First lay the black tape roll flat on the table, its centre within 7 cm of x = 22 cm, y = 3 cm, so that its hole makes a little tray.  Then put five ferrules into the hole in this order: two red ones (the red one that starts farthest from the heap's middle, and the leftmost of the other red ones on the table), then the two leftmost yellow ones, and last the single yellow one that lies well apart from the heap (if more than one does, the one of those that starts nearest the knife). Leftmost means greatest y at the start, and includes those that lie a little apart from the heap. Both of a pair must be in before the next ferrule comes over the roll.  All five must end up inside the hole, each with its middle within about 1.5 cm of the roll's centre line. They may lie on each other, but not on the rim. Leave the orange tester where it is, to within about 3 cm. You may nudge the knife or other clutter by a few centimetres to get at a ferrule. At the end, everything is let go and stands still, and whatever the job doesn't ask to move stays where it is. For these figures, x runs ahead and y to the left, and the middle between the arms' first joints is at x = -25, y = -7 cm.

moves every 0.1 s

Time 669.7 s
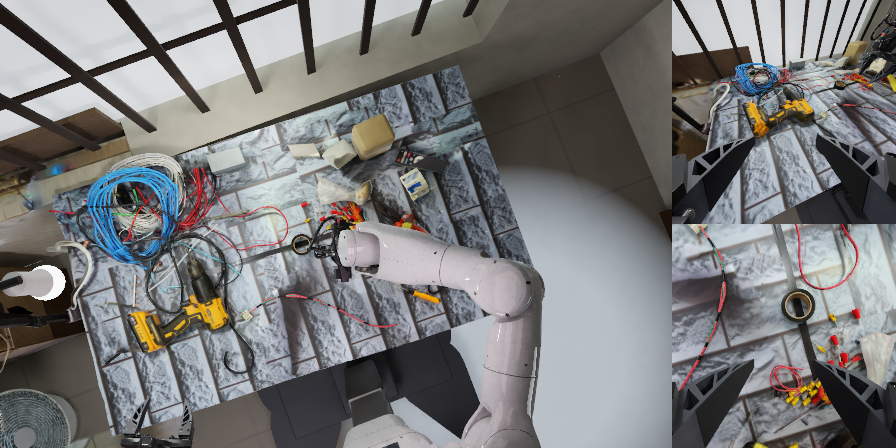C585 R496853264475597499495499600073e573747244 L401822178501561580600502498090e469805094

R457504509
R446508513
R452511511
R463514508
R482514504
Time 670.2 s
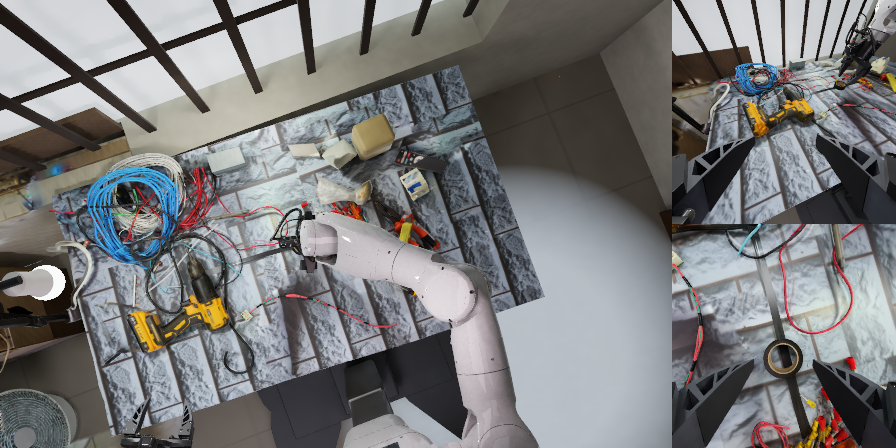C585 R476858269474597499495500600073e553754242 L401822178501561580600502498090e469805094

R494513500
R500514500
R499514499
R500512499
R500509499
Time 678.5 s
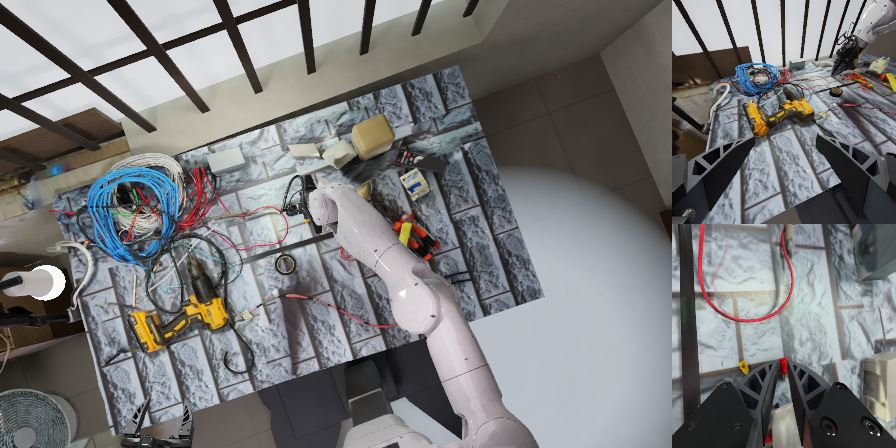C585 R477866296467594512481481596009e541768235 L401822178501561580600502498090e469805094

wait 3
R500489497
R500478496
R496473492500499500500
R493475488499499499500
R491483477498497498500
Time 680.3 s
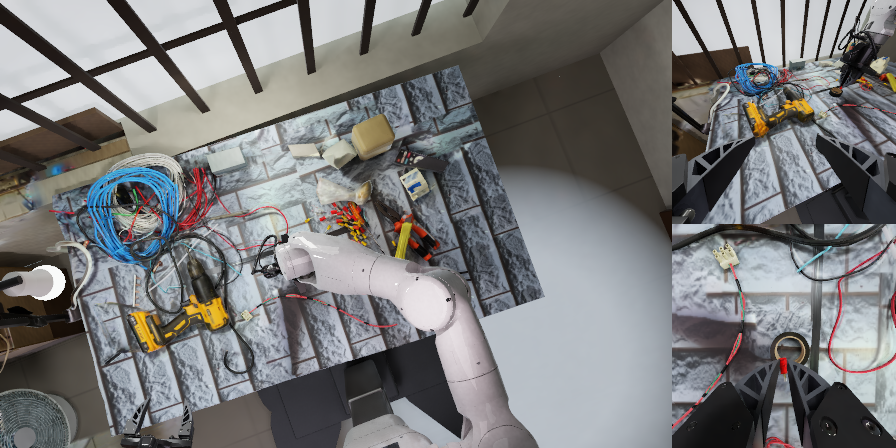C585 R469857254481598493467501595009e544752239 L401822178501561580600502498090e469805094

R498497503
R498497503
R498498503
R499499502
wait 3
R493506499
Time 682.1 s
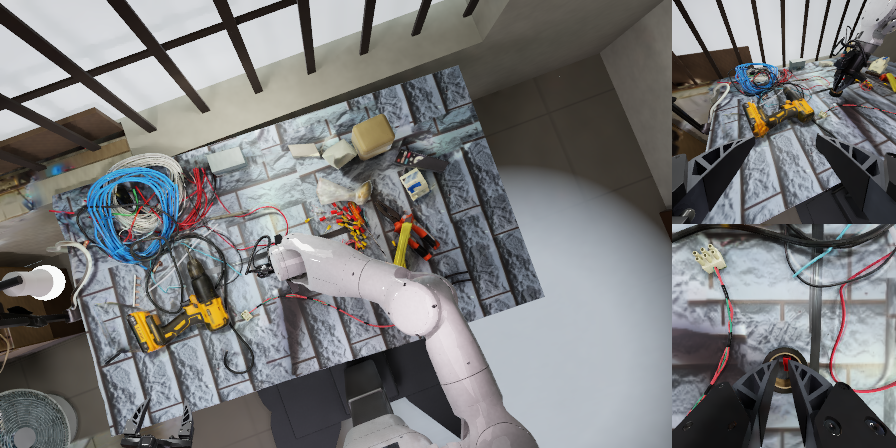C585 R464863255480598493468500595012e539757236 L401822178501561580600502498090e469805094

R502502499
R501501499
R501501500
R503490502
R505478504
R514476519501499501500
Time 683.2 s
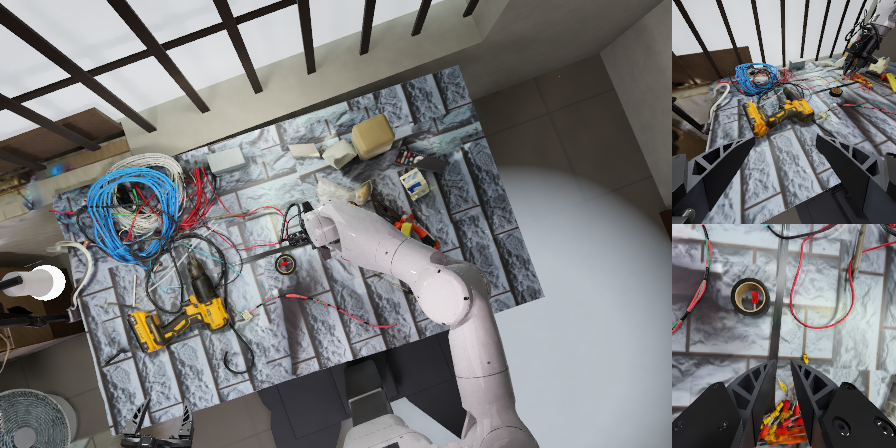C585 R484856278478597498461493592018e552750242 L401822178501561580600502498090e469805094

R531505536503498501500
R523506524
R511503512
R504501505
hold
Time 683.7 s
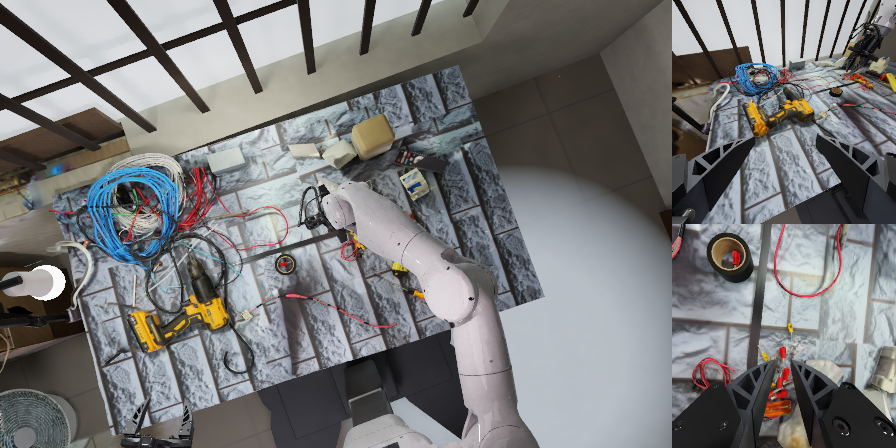C585 R491857287477597499460491591018e555752242 L401822178501561580600502498090e469805094

hold
hold
R497509499500499500500
R493517499
R494519498500499499500
R496516499
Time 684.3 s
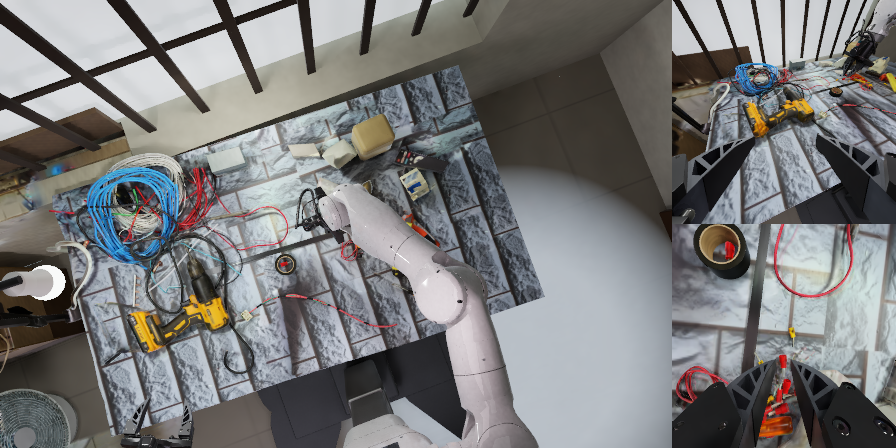C585 R489863286478597499459492591018e551757241 L401822178501561580600502498090e469805094

R498512500
R500509500
R500504500500499500488
R500502500500499500488
R500501500500500500494
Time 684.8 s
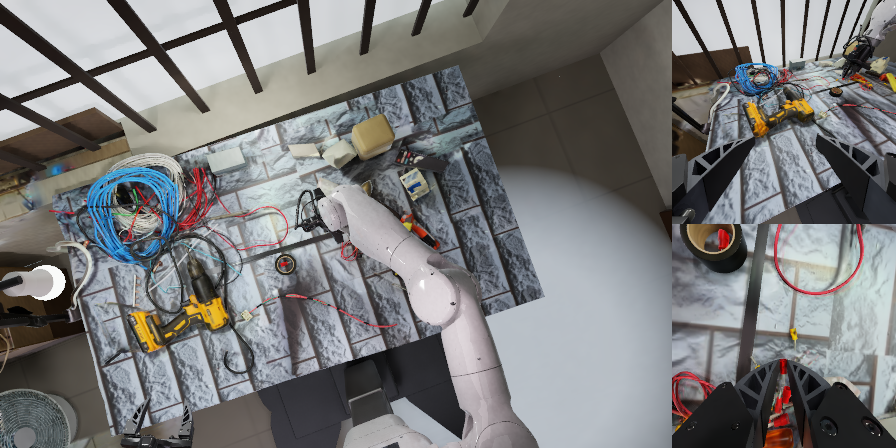C585 R489866286478597499458491590010e550759240 L401822178501561580600502498090e469805094

hold
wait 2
R500490499
R499478498
R493474495
R487478489500501501500
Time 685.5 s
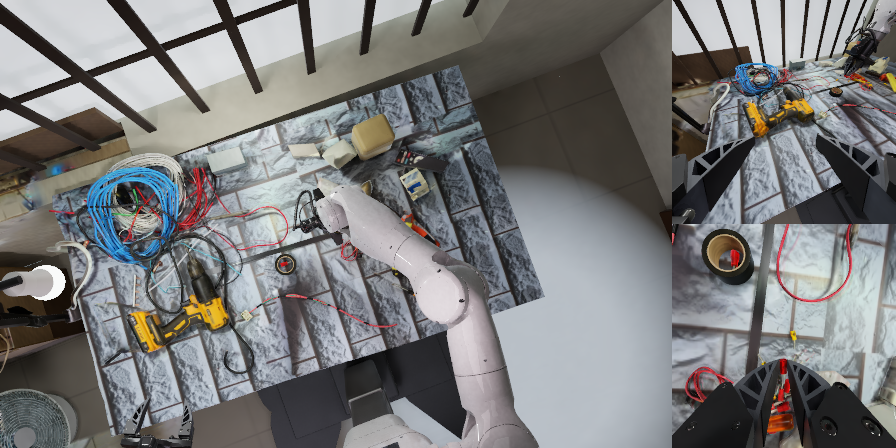C585 R488860284479598499459492591009e551754241 L401822178501561580600502498090e469805094

R483486482498502500500
R481489481
R473491469498502500500
R466492460497504500500
R463495456496503500500
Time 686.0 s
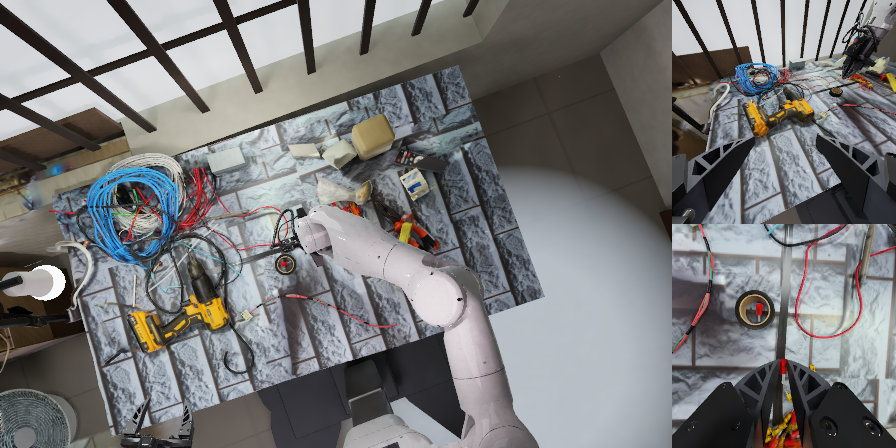C585 R477856269480598496465497594009e548751240 L401822178501561580600502498090e469805094

R464498458497503500500
R473501468498502500500
R481502476498501500500
R491501490
R495499497
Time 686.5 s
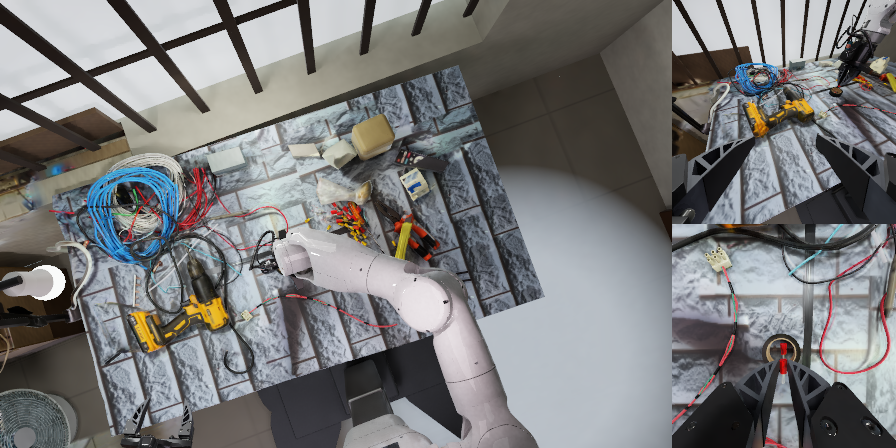C585 R467857257481598493468500595009e542753238 L401822178501561580600502498090e469805094

R498498501
R498498501
R498498500
R498498500
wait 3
R496506495
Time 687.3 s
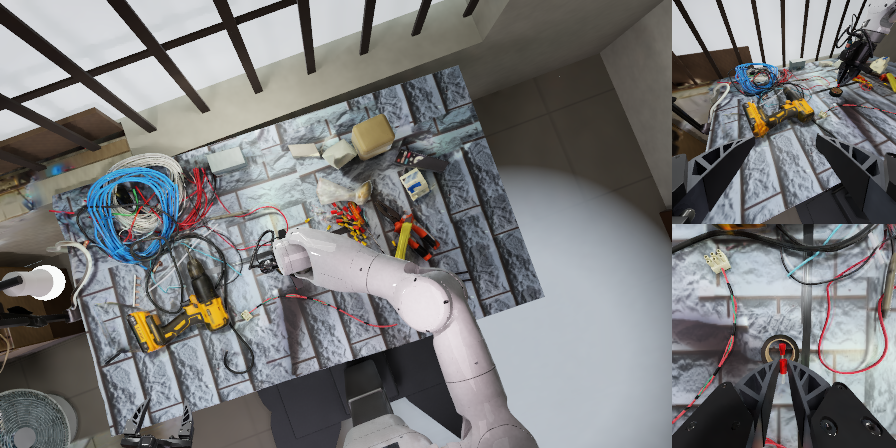C585 R467857257480598494468500595009e542754238 L401822178501561580600502498090e469805094

R492512489
R494515488
R497513493
R499509498
R500507499
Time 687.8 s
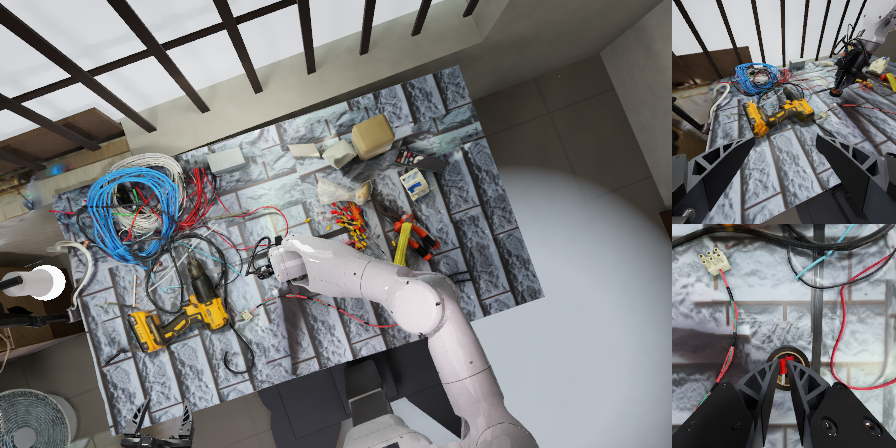C585 R464862254480598493468500595009e540757237 L401822178501561580600502498090e469805094

R501505501500500500504
R501504501
R501503500
R502502499
R502502499
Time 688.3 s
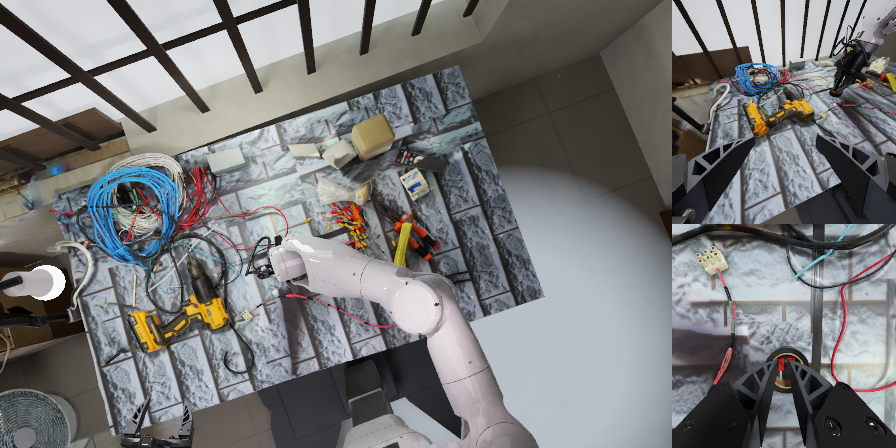C585 R464862254480598493468500595012e539758236 L401822178501561580600502498090e469805094

R502502500
R502502500
hold
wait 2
R501490502
R502480504
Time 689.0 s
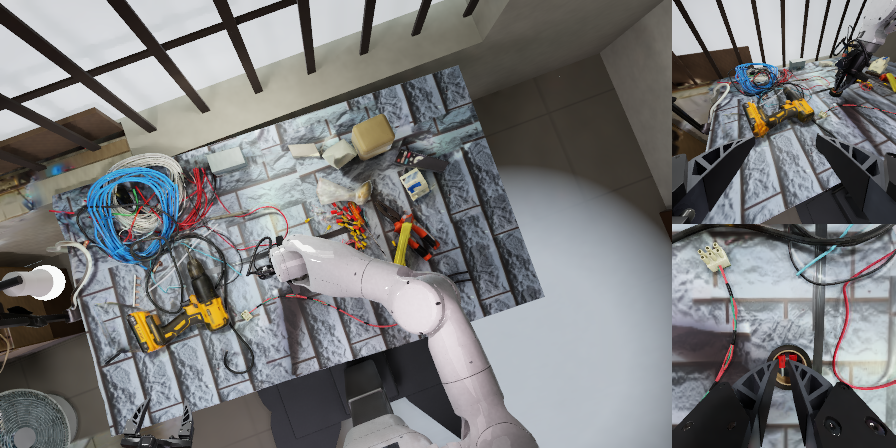C585 R465861254481598493468500595012e540757237 L401822178501561580600502498090e469805094

R507477518502497501500
R513482528503495502500
R523490543504494501505
R527496551505493502505
R528501553506493502500
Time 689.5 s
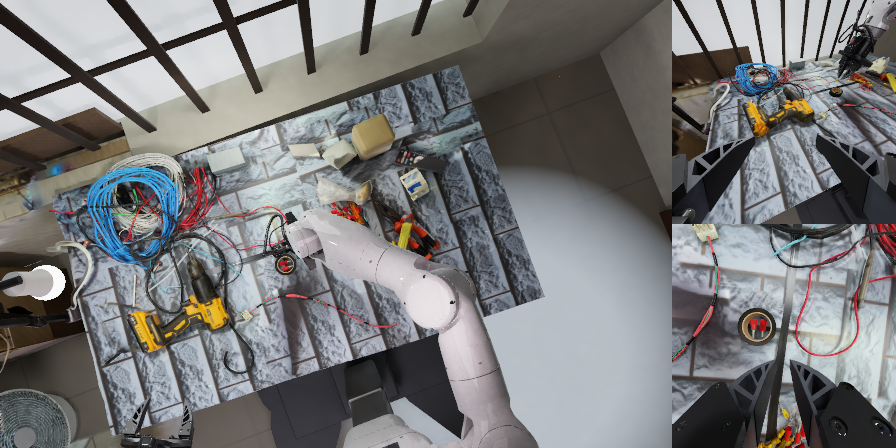C585 R474855272477597497457493590016e546752240 L401822178501561580600502498090e469805094

R527503549505494501500
R520505535503496501500
R515505525502498501500
R507503511
R503501504
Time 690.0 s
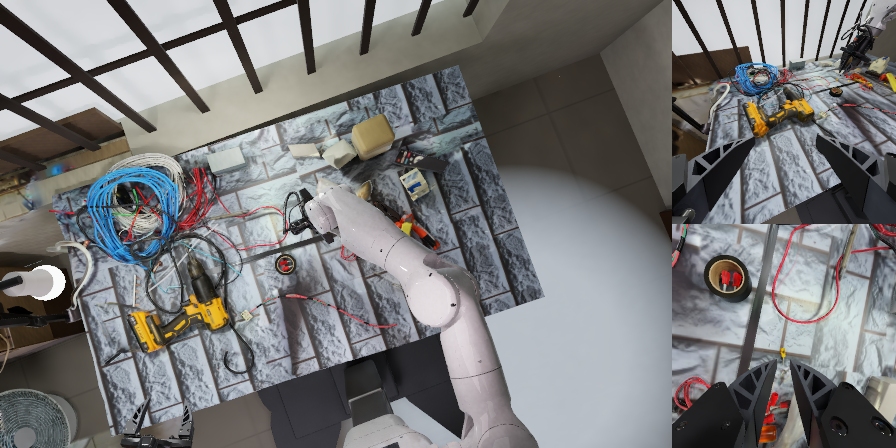C585 R481857286476597500452488587017e548755240 L401822178501561580600502498090e469805094

hold
hold
R496509499499498499500
R493518499499496499500
R493520499
R496516500500499499500
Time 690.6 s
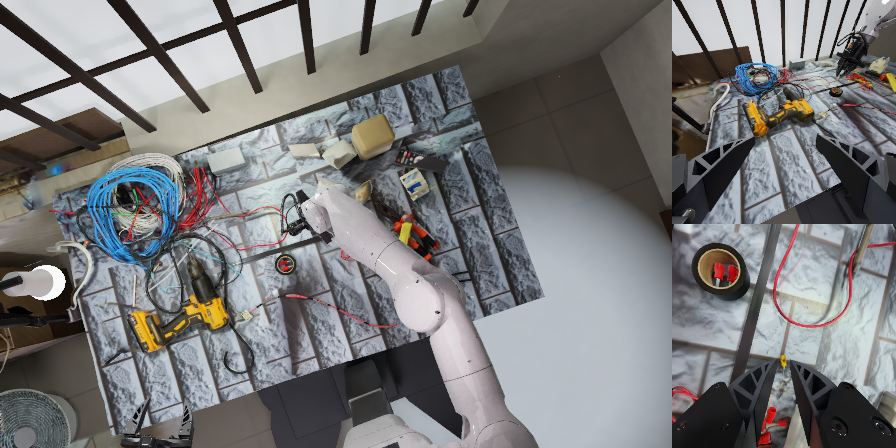C585 R479863285476597498449489585017e543761237 L401822178501561580600502498090e469805094

R498511500
R499509500
R500505501500500500489
R499502500500500500489
R499500500500500500495
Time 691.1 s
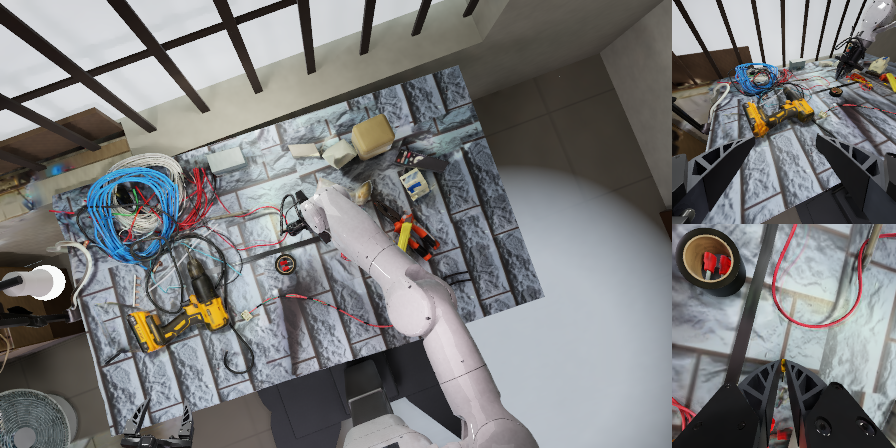C585 R479867285477597498448490585005e540765235 L401822178501561580600502498090e469805094

hold
hold
hold
R499487498500500500507
R499475497
R495473493499502501500
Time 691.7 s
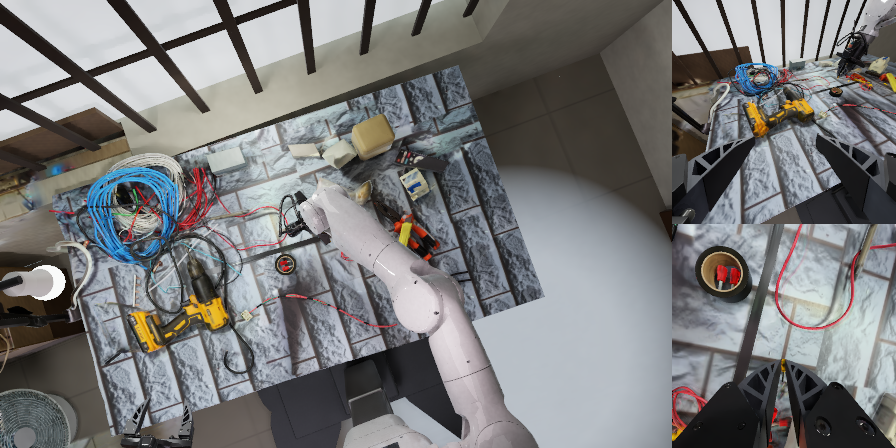C585 R479861284478597498449490585005e542760237 L401822178501561580600502498090e469805094

R492481485498504500500
R486488472497505499500
R482490464497507499500
R478494453496509499500
R475497446495510499500
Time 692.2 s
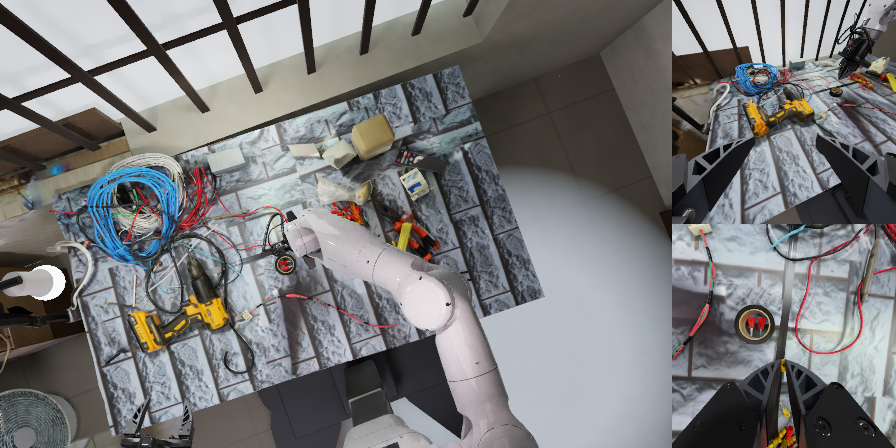C585 R473857270480598496460495591005e544753239 L401822178501561580600502498090e469805094

R479499455496508499500
R484501468497505500500
R493501484
R497500494
hold
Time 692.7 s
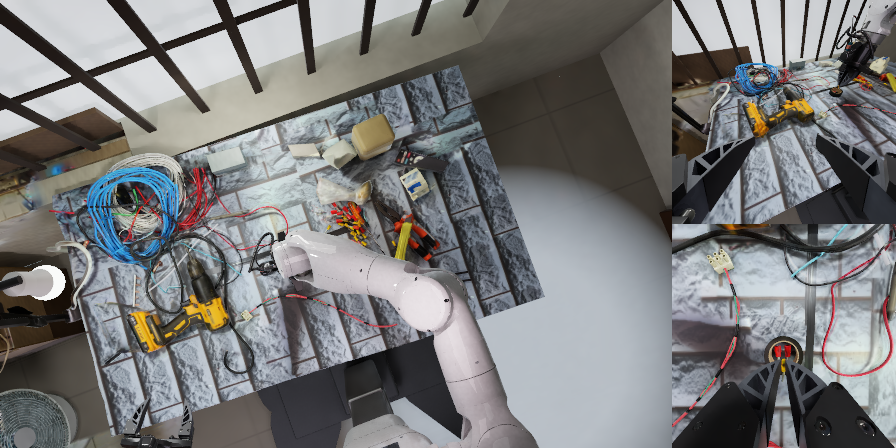C585 R467857256480598493467500595005e543754238 L401822178501561580600502498090e469805094

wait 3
R495506498
R490513496
R491514495
R496512498
R500509500
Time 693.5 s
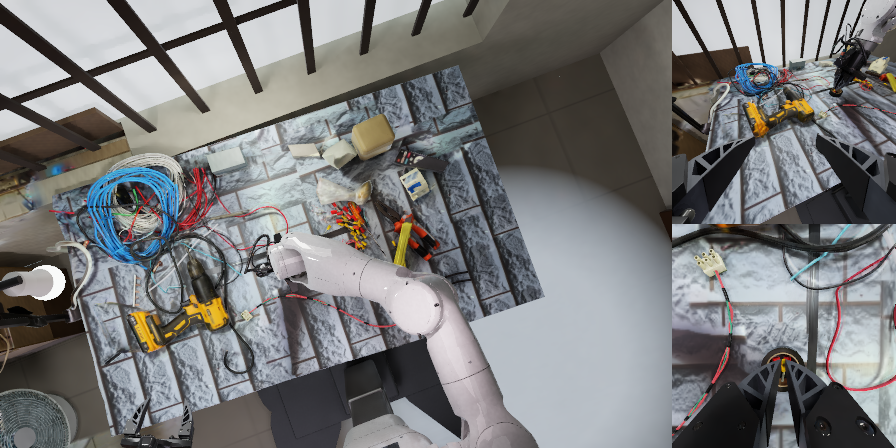C585 R463862255480598493468500595005e539758236 L401822178501561580600502498090e469805094

R501508499
R500505500500500499514
R501503500500500499506
hold
hold
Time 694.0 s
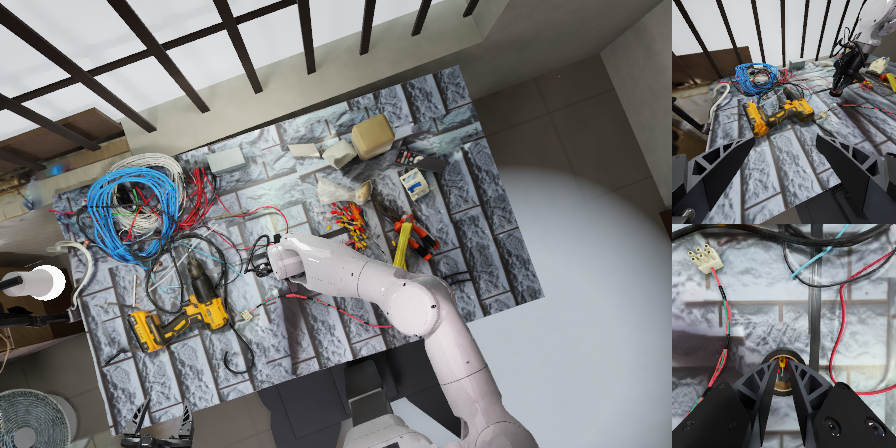C585 R463863255480598493468500595012e538759236 L401822178501561580600502498090e469805094

hold
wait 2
R503489502
R504478504500499500500
R515476517501490500500
R526482526502482499500
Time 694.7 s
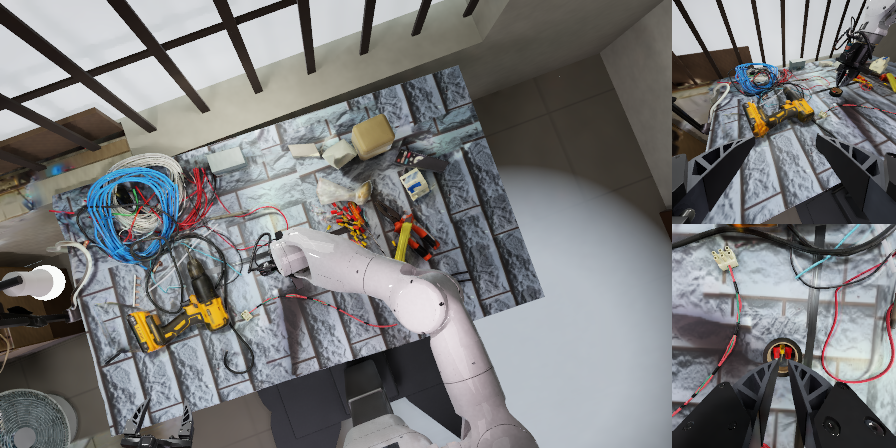C585 R466858256481598491461501592012e541754237 L401822178501561580600502498090e469805094

R541491539503478497506
R547495544503475497506
R548500547504476497500
R545503544503477497500
R533504532502483497500
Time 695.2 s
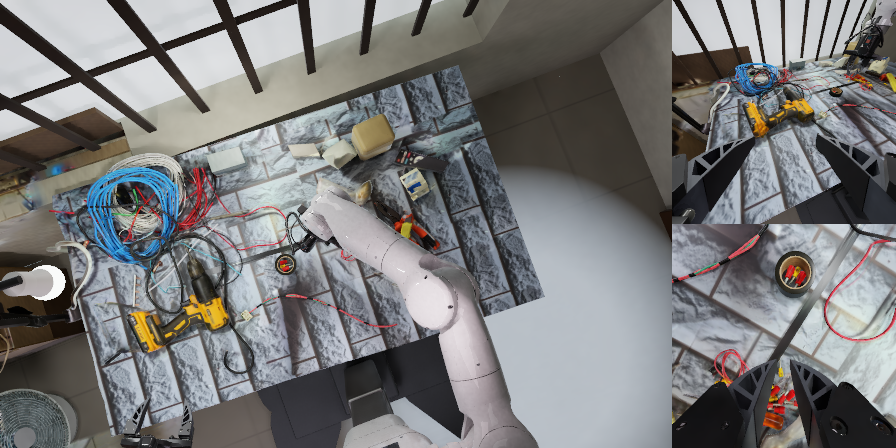C585 R490856278491599489423500563017e546751240 L401822178501561580600502498090e469805094

R524505523502489498500
R510503510501494499500
R504501504
hold
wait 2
R498508498500501500500
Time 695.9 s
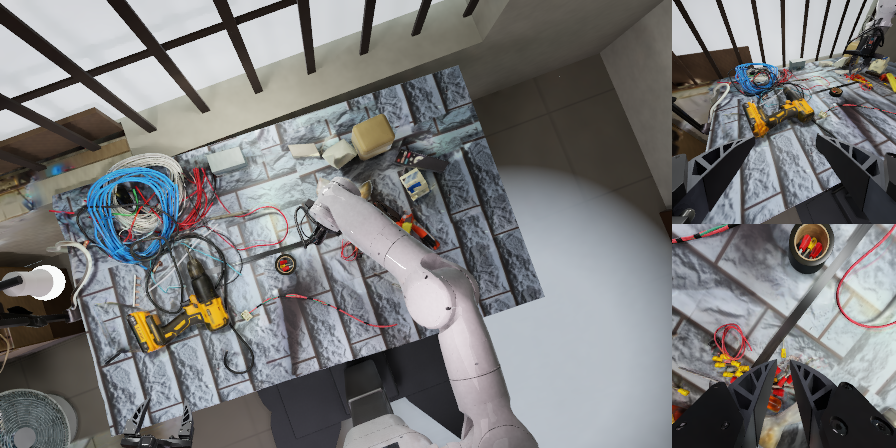C585 R494858282493599490418500558017e546754240 L401822178501561580600502498090e469805094

R497517496500503500500
R497519495
R498516496
R498511499
R499509500
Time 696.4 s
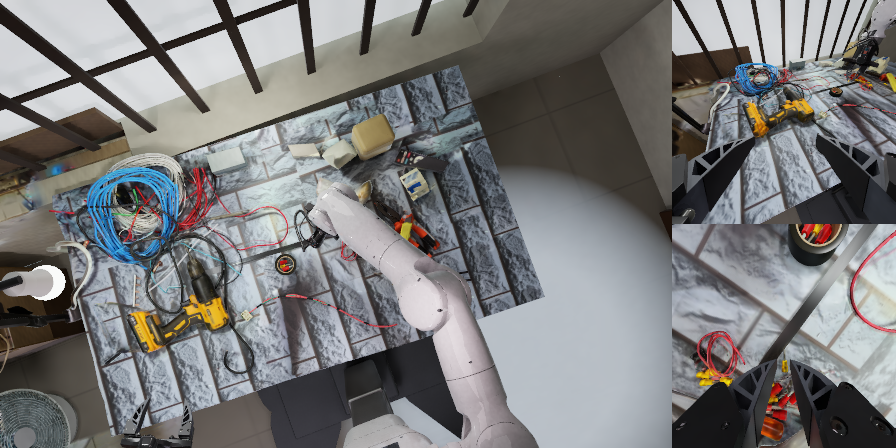C585 R493866280493599490420500560017e544759238 L401822178501561580600502498090e469805094

R499505501500501500489
R500503500500500500489
R500500500500500500495
hold
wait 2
R499490500
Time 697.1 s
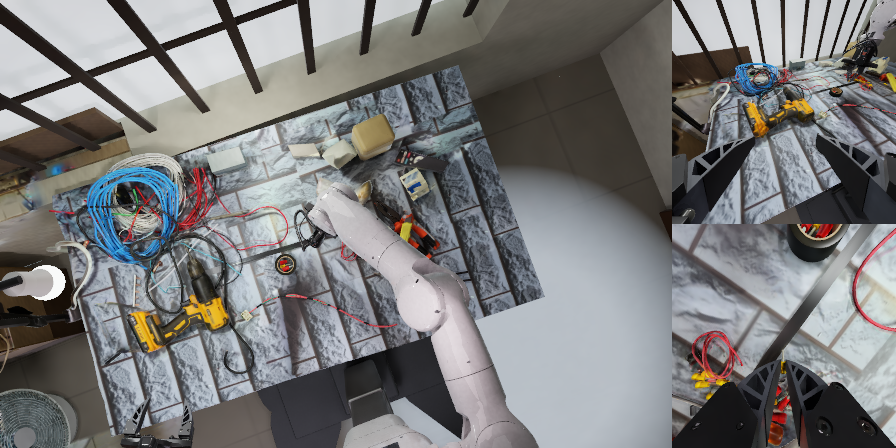C585 R493866280493599490420501560006e544760238 L401822178501561580600502498090e469805094

R499479499
R493476496500503501500
R488479490500507501500
R483486484500509501500
R481490483500510501500
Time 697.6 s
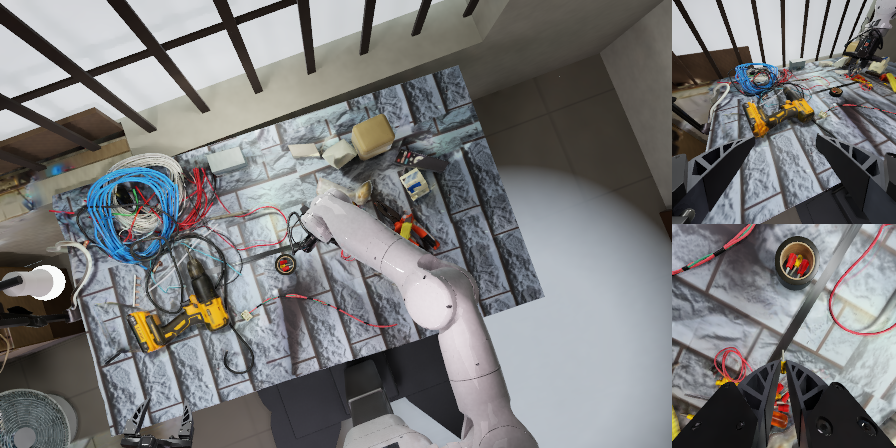C585 R489858276492599491427500569006e546752240 L401822178501561580600502498090e469805094

R473494474499515501500
R464494467499520502500
R461497463499520502500
R463499464499519501500
R471502471499514501500
